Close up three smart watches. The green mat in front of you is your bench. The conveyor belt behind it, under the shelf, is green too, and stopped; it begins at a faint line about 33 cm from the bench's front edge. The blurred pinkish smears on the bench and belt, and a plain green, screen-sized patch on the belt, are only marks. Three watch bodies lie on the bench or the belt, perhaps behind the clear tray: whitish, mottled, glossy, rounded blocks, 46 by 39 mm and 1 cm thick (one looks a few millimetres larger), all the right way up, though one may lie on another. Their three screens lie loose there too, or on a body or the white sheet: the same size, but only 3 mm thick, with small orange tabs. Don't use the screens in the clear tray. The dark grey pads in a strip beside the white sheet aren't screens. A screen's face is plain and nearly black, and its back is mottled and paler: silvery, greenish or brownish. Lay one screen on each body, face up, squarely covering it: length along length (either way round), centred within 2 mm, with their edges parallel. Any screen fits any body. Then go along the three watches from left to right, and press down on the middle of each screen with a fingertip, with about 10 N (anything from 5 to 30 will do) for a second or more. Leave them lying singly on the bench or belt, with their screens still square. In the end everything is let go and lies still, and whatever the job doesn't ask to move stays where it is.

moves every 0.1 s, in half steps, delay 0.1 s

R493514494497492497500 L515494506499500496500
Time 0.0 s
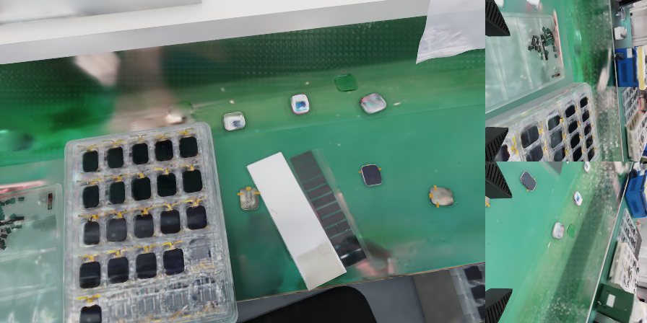C569 R617655314451558565578496563108e621630192 L402659245508557582600500490108e466640148

R485526487496484493500 L532490513499500489500
R475548479490464483474 L569478529495500474495
R466564472484448477474e587442522 L599470540492500461495e473496499
R465570470481438472460e602434545 L619460551492502448490e453506518
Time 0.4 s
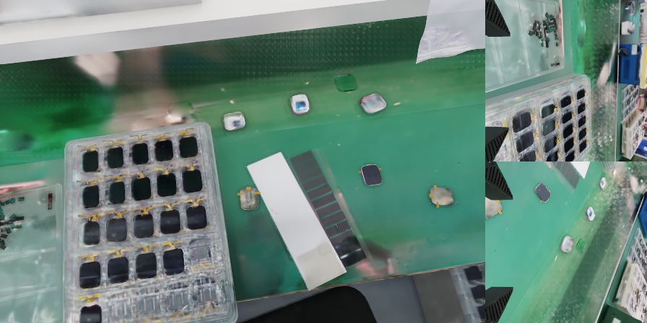C569 R613661312445565553564492576100e627627193 L412657248515558580599485492106e465641149

R465572463477434471461 L622466548485500440492
R464572465479436471474 L588470541492500454490
R465570468481440472487 L554476530497502472493
R472556474487456480500 L533488517497500481491
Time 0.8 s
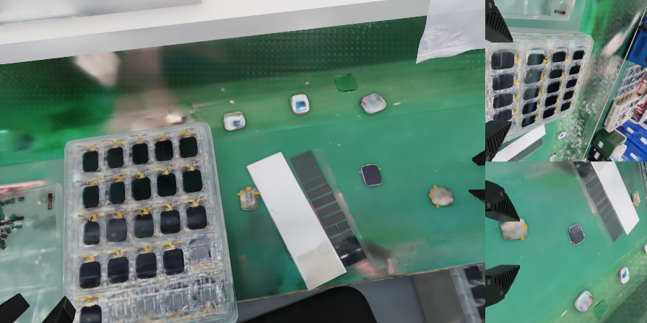C569 R605676305446583513518496598056e644616206 L435651257538553576585448493094e455643155

R478540481491472489500 L518494511494498486493
R489522489495488495500 L525494509491496479491e450462470
R495508496 L536490512492496471493e456468479
L556486522489496456491e462478494
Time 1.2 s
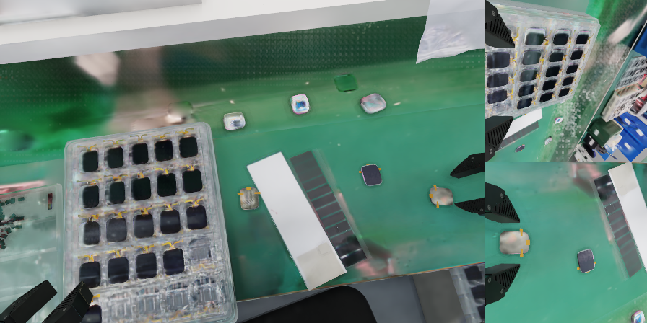C569 R602681302450586504506500600055e649613213 L440649260543551575580440495086e449639153

L571486530486496444493
L597486539482498429490
L614488544480498416493e463452467
L623502542477498417491e480468476
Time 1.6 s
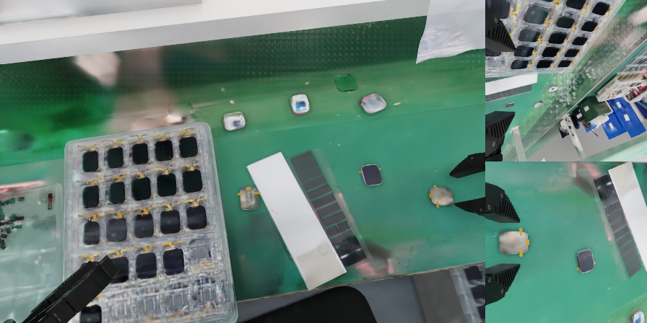C569 R602681302450586504506499600055e649613213 L458643268561531573543410502075e443635151

L626506539478500423493
L629500542482502424490
L630498546485502427493
L628498546486500438500
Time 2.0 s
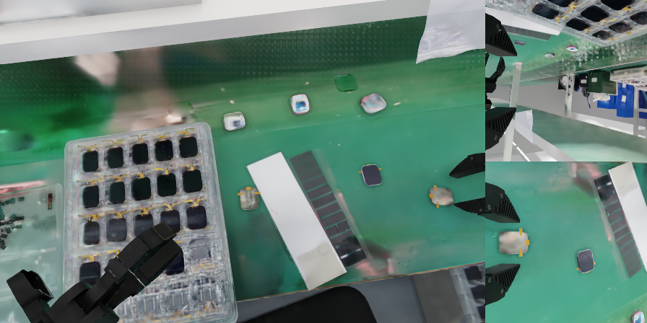C569 R602681302450586504506499600055e649613213 L482643278571505571491402515065e446636151

L621498544488500447500
L588496533493500465500e544530522
L558498522498502479500e524518517
L526498509500502492500
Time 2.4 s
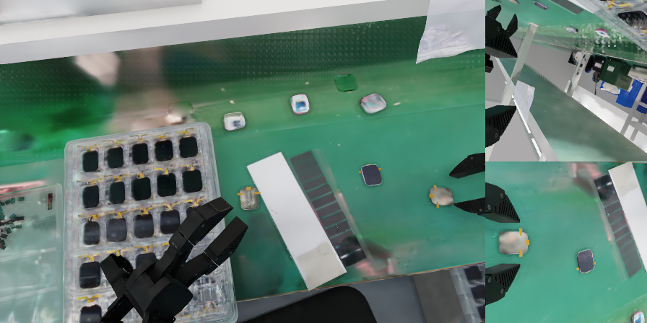C569 R602681302450586504506499600055e649613213 L499642284570491571467408521064e455643155

L510500503
hold
hold
R496506499
R492514500
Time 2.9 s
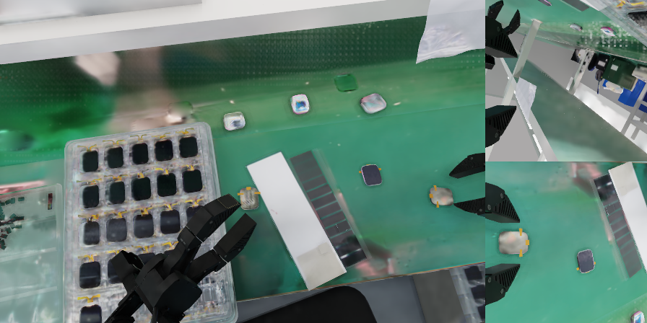C569 R602682302450587504506499600055e649613213 L501642285570489571465409521064e456644156

R485524500
R481530501
R484530500
R485526500
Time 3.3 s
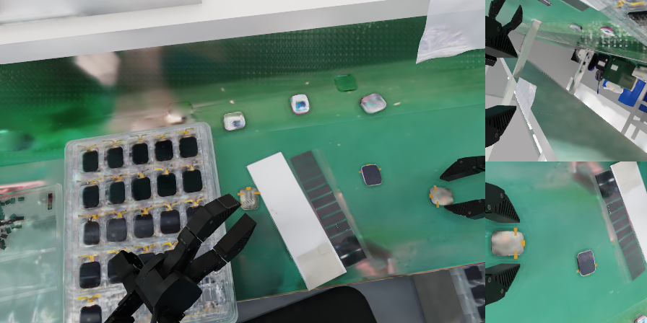C569 R599687302450586504506499600055e648614214 L501642285570489571465409521064e456644156

R491516502499498502488
R493508502499498502488
R498502501500500500476
R498500501500500500482
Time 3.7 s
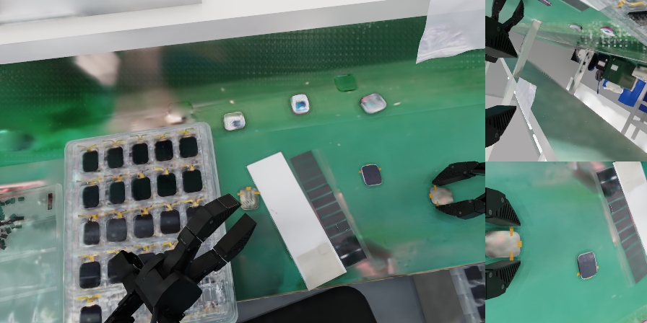C569 R598690302450586503506499600044e648615215 L501642285570489571465409521064e456644156

R500500500500500500488
R501502498498500499494
R501502498498500499494
R501502498498500499494
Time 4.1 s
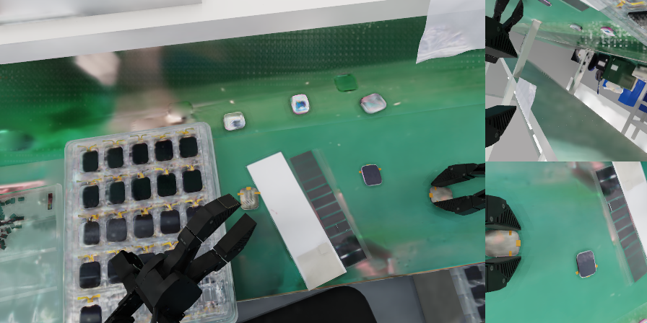C569 R597689303450586503506499600035e648615215 L501642285570489571465409521064e456644156

R501502498500500500504
R497486497499500502500
R495472496
R459444497495498519500
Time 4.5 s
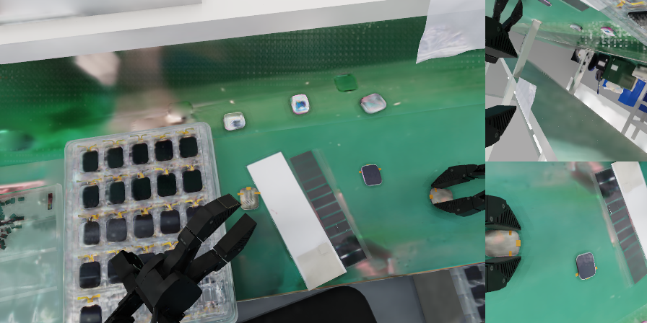C569 R597688301449586502506501600035e648616216 L501642285570489571465409521064e456644156

R424426496488496534500
R401418498486496544500
R388418494484494552500
R380424490483494555500
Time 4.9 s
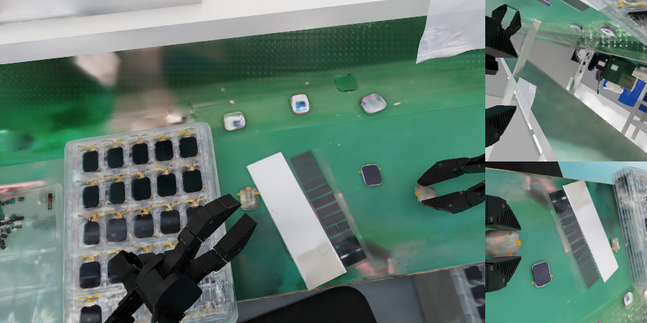C569 R578672298426567491500514599035e645620219 L501642285570489571465409521064e456644156

R378430491481494555500
R377432489481494555500
R375434488481494555500
R375436486481494555500
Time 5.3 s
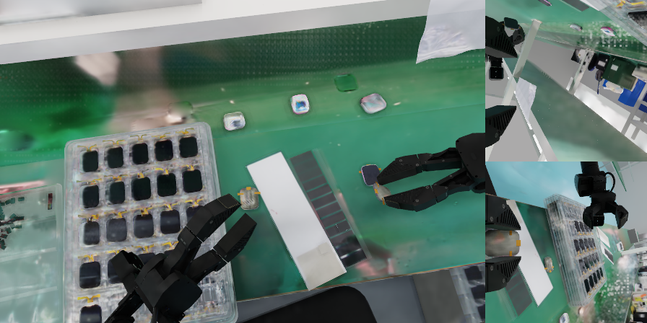C569 R553659295407531480488526596035e637630224 L501642285570489571465409521064e456644156

R373434488481494553500
R373434488482496549500e431554518
R375432488485496548500e423552516
R383436486486494542500
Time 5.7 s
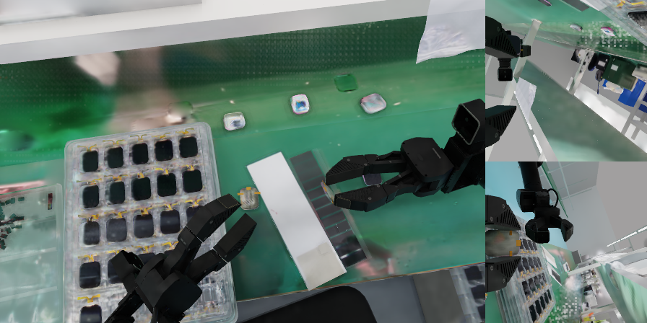C569 R528647292403495475475533591035e624641227 L501642285570489571465409521064e456644156

R387436487488496536500
R419450492493498525500
R448466494496498515500
R479482502498500506500
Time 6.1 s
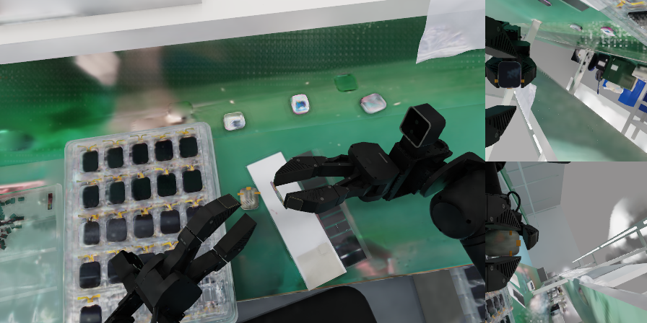C569 R511638289407476474466533588035e612647228 L501642285570489571465409521064e456644156

R493490502e502500507
R501494504
R501496502
R501496502
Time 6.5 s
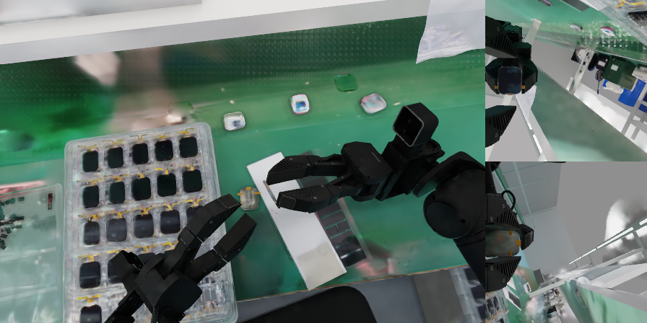C569 R510637289407475473466534588035e611647229 L501642285570489571465409521064e456644156

R501496502
R501496502
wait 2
L507500506
L515498514
L525496523499498498500
L529496529
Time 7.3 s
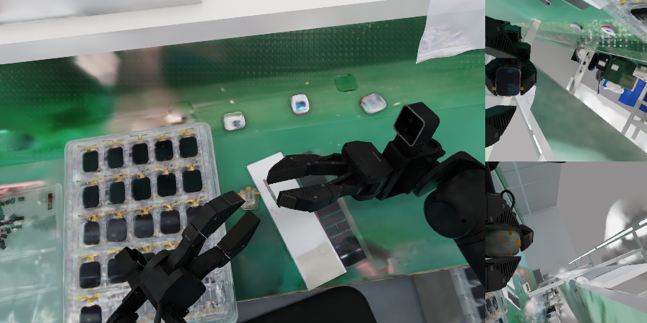C569 R510637290407475474466533588035e611647229 L504642288569489571464409521064e457645158

L530494527
L524494525e494510523
L514498516500500500488e484504514
L509498507500502500488
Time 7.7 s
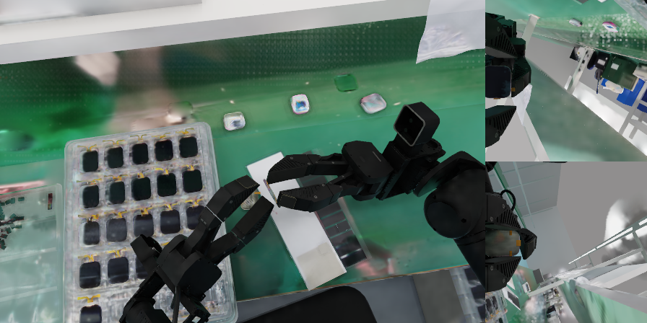C569 R510637290407475474466533588035e611647229 L509641292569489571464409521061e459647162

L503500503500500500476
L501502502500500500482
L500502500500500500488
L500502500498500499494
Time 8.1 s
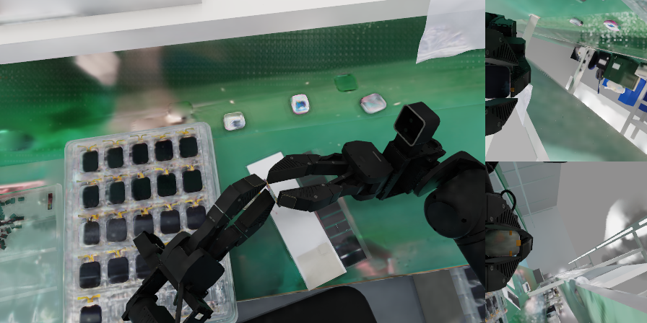C569 R510637290407475474466533588035e611647229 L509641293569488571464409521044e458647162

L500502500498500499494
L500500500500500500494
R500500500499500502520 L500500500500500500504
R500500500499500502520
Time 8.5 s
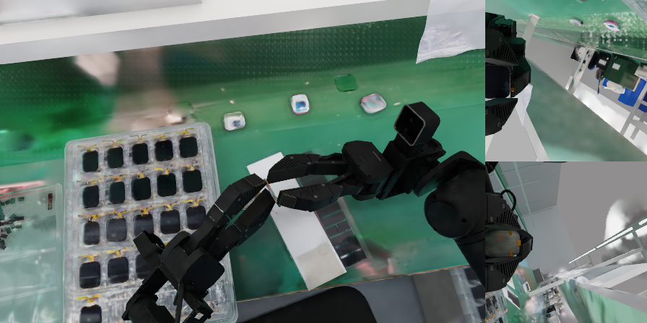C569 R510637290407475474466533588038e612647229 L509641293569489571464409521044e458647162

R515506504500500500516 L490510493498500508500
R533510509500500500507e525490507 L481518484498500514500
R562532523507502491505e542482512 L479536486495500540500
R581552529512502480500 L484550489491500564500
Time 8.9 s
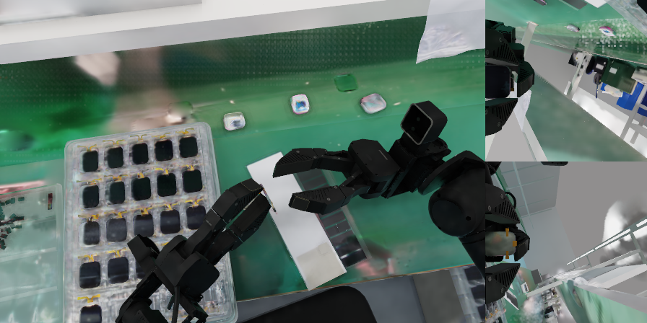C569 R514638291407475473466532588054e615646230 L508645291570497571472407523044e456646161

R600572542522504467505 L494538498489502576500
R614584546528504458500 L507526506487504577500e469504529
R617592549532506453500 L518510517487508575500
R615596549532506451500 L525506521486510575500
